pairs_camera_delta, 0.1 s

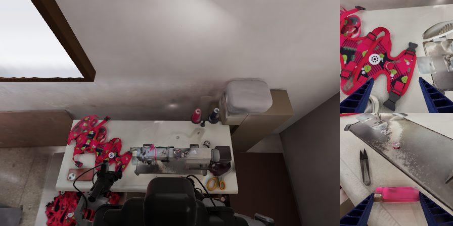R 52 448 1203, -56 -27 78, 72 -63 30, 74. L -346 332 1150, 8 -39 92, 100 8 -6, 80. Camera 1297, -1 -45 -89

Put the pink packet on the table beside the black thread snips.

R: position x=+0 y=+3 z=+6 rotation rx=+0.0 ry=+0.1 rz=+0.0 grip=-16 | L: position x=+0 y=+0 z=+0 rotation rx=-0.1 ry=+0.0 rz=+0.0 grip=+1
